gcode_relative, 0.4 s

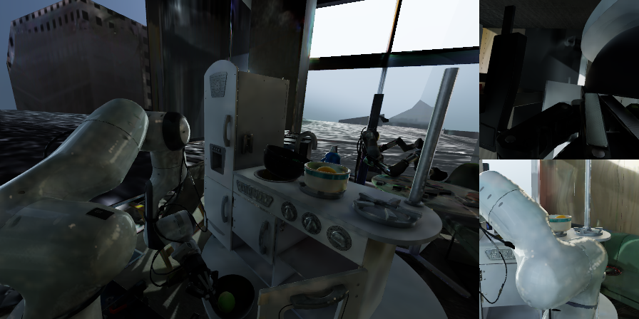R 335 -57 79, -35 -87 -33, 94 -33 -11, 3. Camera -79 -352 687, 86 46 -24, 48 -88 4

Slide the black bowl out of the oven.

G91 G1 X0.2 Y-0.1 Z0.6 A-0.1 B-0.1 C0.0 S2.6
